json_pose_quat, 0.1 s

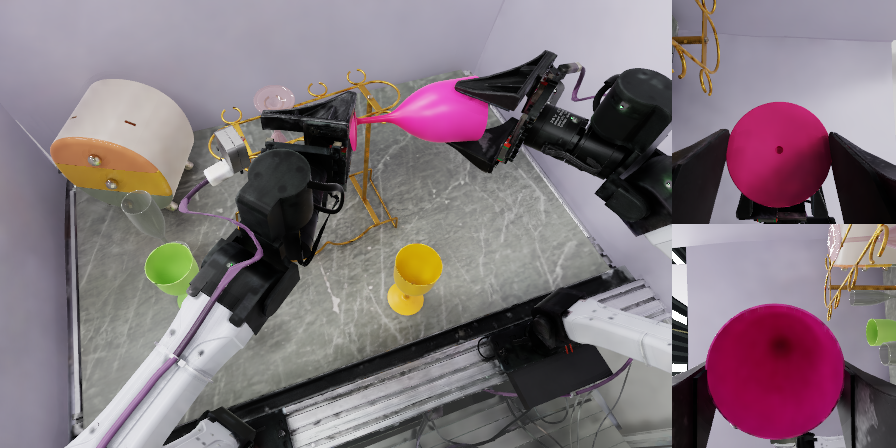R 251 -139 438, 81 58 -2, -2 0 -100, 82. L 283 13 436, 89 -45 -2, 2 -1 100, 75. Camera -85 147 833, 49 -16 -86, -32 -95 0
{"right": {"position": [0.251, -0.139, 0.438], "rotation": [0.624, -0.634, 0.329, -0.316], "gripper": 0.082}, "left": {"position": [0.283, 0.013, 0.436], "rotation": [0.596, 0.610, 0.372, 0.367], "gripper": 0.075}}

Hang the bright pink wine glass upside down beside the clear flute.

{"right": {"rotation": [0.625, -0.634, 0.328, -0.316], "gripper": 0.092}, "left": {"gripper": 0.034}}
